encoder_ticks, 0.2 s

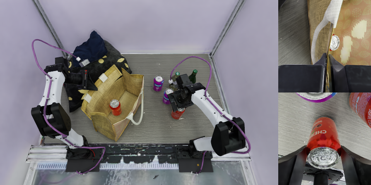R joints 16 77 57 -55 -1 -4, 232 -234 102, 24 9 -97, 35 -94 0, 66. L joints 12 92 83 -70 52 25, 307 242 210, 27 -75 -60, -42 -66 63, 4. Camera -175 -2 971, 51 0 -86, 0 -100 0
2233,2928,2700,1419,2035,2005,66,2179,3097,2993,1247,2636,2338,4

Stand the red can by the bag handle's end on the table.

2233,2928,2700,1419,2035,2005,78,2179,3097,2993,1247,2636,2338,0
